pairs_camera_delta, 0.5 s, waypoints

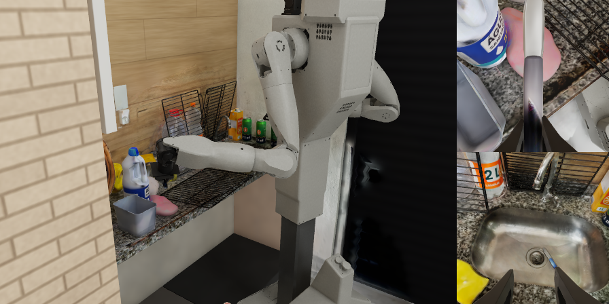R 211 -193 2214, -72 31 62, 50 -39 78, 34. L -254 113 1593, -15 60 79, 95 -13 28, 14. Base. Camera 850, 0 -94 -34

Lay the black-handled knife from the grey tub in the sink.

R: position x=+21 y=-60 z=-85 rotation rx=+0.9 ry=-1.5 rz=+13.3 grip=+1 | L: position x=+55 y=-35 z=+76 rotation rx=+3.4 ry=+16.0 rz=+7.8 grip=-14
